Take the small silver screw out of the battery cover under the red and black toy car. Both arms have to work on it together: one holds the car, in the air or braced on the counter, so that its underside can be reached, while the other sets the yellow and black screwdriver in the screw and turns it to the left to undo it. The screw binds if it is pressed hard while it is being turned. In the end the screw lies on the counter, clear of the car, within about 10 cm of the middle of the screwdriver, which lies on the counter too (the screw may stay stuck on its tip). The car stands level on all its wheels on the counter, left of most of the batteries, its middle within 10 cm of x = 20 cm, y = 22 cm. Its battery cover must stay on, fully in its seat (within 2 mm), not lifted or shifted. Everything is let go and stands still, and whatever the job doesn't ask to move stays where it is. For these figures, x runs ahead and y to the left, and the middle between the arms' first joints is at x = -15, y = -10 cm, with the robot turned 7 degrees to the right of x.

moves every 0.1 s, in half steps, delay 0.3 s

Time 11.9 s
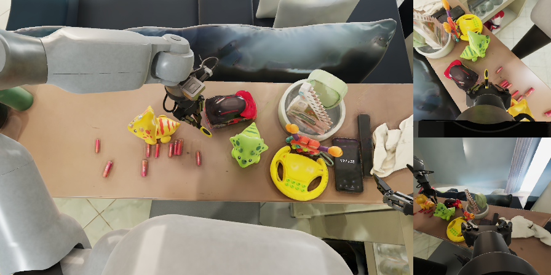C574 R612675282478558579596500526090e588641140 L494703318520596481434499425012e414582299

hold
hold
hold
L502484500500492496490e486496493
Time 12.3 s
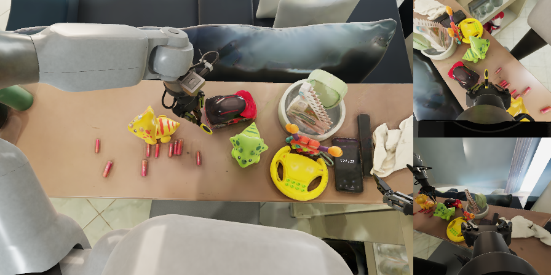C574 R612675282478558579596500526090e588641140 L494699318520596481434499425012e412579297

L508444497495474486490e452488471
L516394495490456477490e418482447
L519366489488450471490e401484432
L517372483486456473490e409492432
L509412483491472481490e439498452
L503462492497490492490e475500478
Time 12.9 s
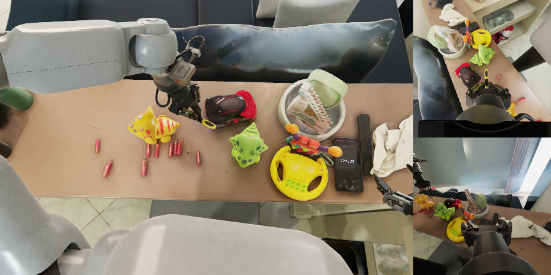C574 R612675282478558579596500526090e588641140 L496685316535592482453500411012e403577291

L502492496
hold
hold
hold
